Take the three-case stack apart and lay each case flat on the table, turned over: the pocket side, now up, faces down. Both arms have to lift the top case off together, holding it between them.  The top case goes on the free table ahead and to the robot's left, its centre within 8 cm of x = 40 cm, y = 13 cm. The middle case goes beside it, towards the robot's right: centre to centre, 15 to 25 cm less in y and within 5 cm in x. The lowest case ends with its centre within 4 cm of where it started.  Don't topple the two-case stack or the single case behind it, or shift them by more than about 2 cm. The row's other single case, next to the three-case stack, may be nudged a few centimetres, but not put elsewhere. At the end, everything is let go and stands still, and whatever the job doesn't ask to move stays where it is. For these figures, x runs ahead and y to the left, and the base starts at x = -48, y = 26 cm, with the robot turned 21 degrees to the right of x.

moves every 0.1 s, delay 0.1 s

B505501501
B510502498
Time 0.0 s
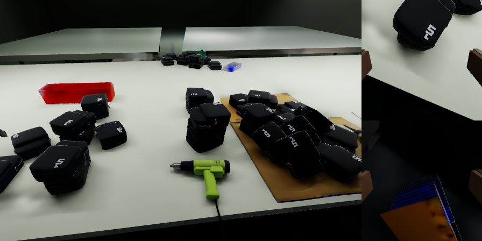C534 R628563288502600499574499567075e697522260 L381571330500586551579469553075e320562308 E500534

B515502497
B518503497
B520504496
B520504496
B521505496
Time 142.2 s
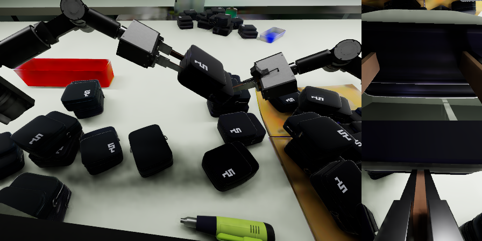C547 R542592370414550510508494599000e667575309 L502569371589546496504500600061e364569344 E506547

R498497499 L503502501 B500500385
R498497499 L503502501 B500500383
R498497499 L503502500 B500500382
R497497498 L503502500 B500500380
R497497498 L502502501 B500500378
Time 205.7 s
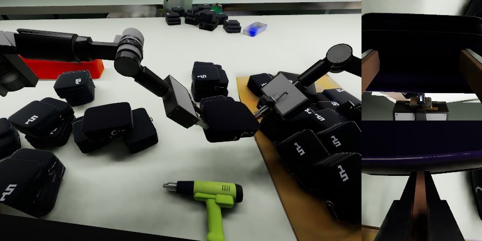C549 R564620354440579490480498598000e666564300 L519609345565574513480500598061e386545341 E506547

R501505497501501497500 L504512499499501502500 B499499506
R501506496501501497500 L504513499499501502500 B499499507
R501507495500501497500 L504514498500502503500 B499499508
R501507495500501497500 L504513498500502503500 B499499508
R501507496500501496500 L504513499 B499499509
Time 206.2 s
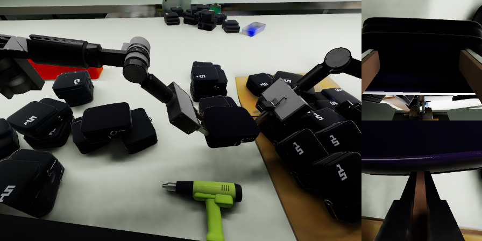C549 R566625352445583492483499598000e667563299 L520616344562578511482500598061e390547342 E506547

R501505497500501497500 L504511499499501501500 B499499510
R500506496501501498500 L504511499499501502500 B499499510
R501507496501501497500 L504513499500501502500 B499499511
R501507496500501496500 L504514499500502502500 B499499512
R501507496500501496500 L504513499500502503500 B499499512
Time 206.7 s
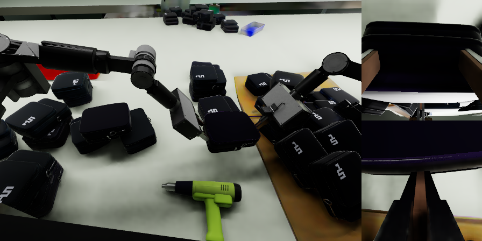C549 R568629350451587494485499599000e667561299 L521623343559580509484500599061e394550342 E506547

R501507496500501497500 L504513499500501503500 B499499513
R500505497 L504509499 B499499514
R499505498500500498500 L503510499499501501500 B499499514
R499507498500500496500 L503512500499501502500 B499499515
R499507498501501496500 L503513500500501502500 B499499516
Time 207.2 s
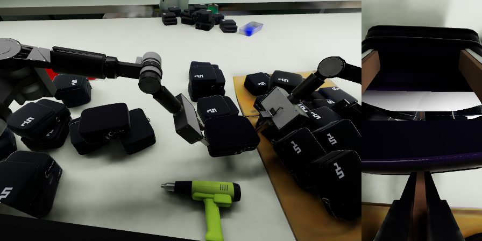C549 R570633349457590494487500599000e666560300 L522630343555583508486500599061e397553343 E506547

R499507498501501497500 L503513500500501502500 B499499517
R499506498500500497500 L503512500500501502500 B499499517
R499509498 L502512500 B499499518
R498511499 L502513500 B499499518
R498512499 L502513499 B499499519
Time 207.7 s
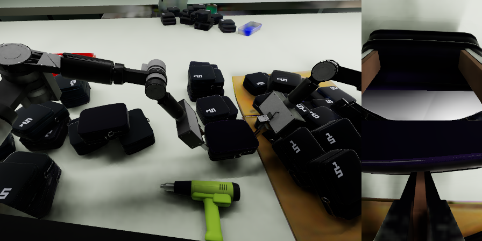C549 R570638349463593495488500599000e664560301 L522637343552585507487500599061e401556343 E506547

R498508499 L502508499 B499499520
R498508498 L502508500 B499499520
R498510499 L502510500 B499499521
R498509499 L502509500 B499499522
R498506499 L503506500 B499499522
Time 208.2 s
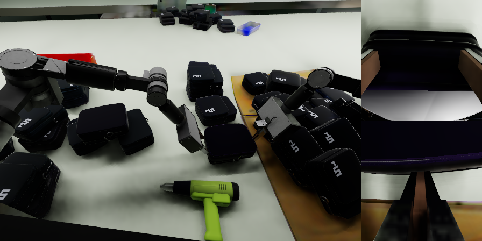C546 R573637352463593495488500599000e666555304 L524635346552585507487500599061e404551346 E506547

R498503498 L503503500 B499499523
R498502498 L502502500 B499499524
R499495499 L499495499 B499499524
R499488500 L495489499 B499499525
R500485500 L494487499 B499499526
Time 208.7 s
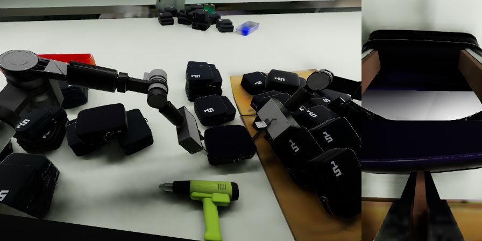C546 R573637351462592495488500599000e666556305 L524635346552585507488500599061e403551346 E506547

R501486500 L493488499 B499499527
R501487500 L492488500 B499499525
R501487500 L492488500 B499499520
R502487501 L492488499 B499499513
R502488501 L494490499 B499499507
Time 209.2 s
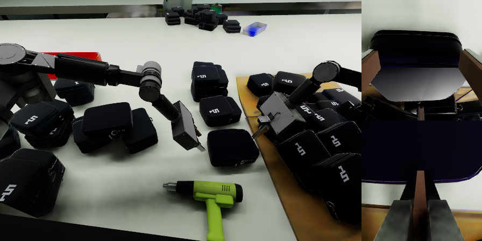C549 R570637348462592495487500599000e665559300 L518636342553585507487500599061e396555343 E506547

R501488500 L496489500
R501486500 L498487500
R501485500 L499486500
R500486500 L498486500
R500486500 L498486500
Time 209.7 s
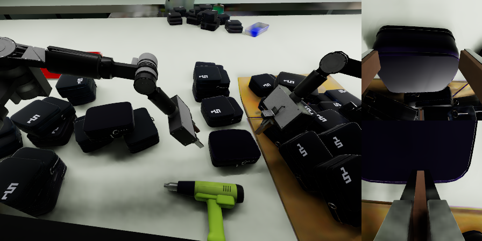C549 R572630348462592495487500599000e665556300 L516630342553585507487500599061e394551343 E506547

R501486500 L499486499
R501486501 L499486499
R501486501 L498487500
R500486500 L499487500
R500486500 L500486500
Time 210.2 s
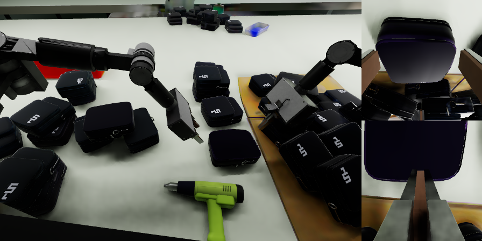C549 R572623348462592495487500599000e665552299 L515623341553585507487500599061e393547342 E506547

R501486500 L500485500
R500486500 L500486501
R500486500 L500486501
R500486500 L500486500
R500492500 L500491500
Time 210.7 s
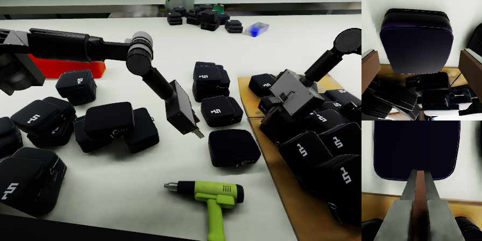C549 R572616348462592495487500599000e665549299 L515615341553585507488500599061e392544341 E506547

R500492500 L500491500
R500488500 L500488500
R500486500 L500486501
R500486500 L500486500
R499486500 L500486500
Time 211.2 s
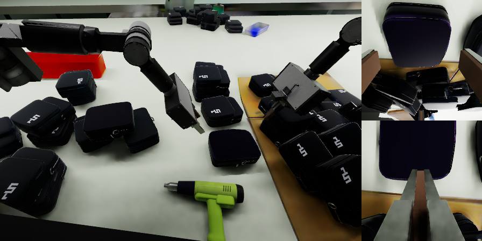C549 R572610348462592495487500599000e665546298 L515609341553585507488500599061e392540340 E506547

R499487500 L500486500
R500487500 L501486500
R500486500 L501486501
R500486500 L500486501
R500486500 L500486500
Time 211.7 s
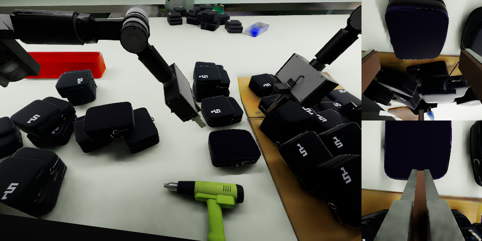C549 R572602348462592495487500599000e664542298 L515601342553585507488500599061e391537339 E506547

R500486500 L500486500
R499492500 L500492500
R499498500 L500497500
hold
hold
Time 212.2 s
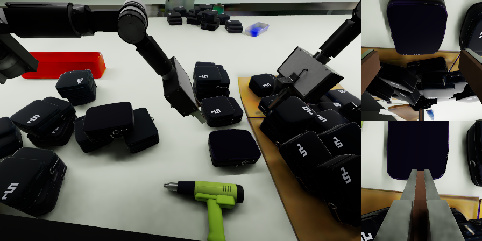C549 R572599348462592495487500599000e663540298 L515598342553585507487500599061e391535339 E506547

hold
B501500506
B504501511
B507503516
B510504519
B511506521
B512507522
B512507522
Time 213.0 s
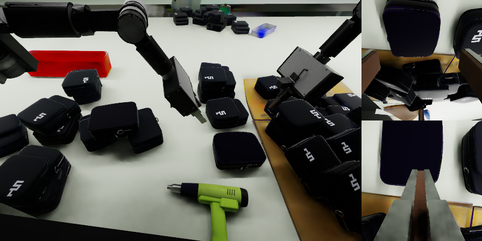C547 R574595352462592495487500599000e665537302 L517594345553585507487500599061e393531342 E506547

B512507522
B512507522
B512507522
B512507522
B512507522
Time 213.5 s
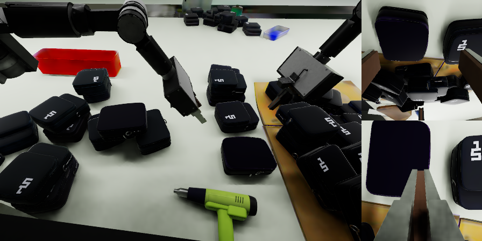C547 R573600357462592495487500599000e664541307 L516598350553585507487500599061e392535347 E506547

B512507522
B512507522
B512507522
B512507522
B513507522
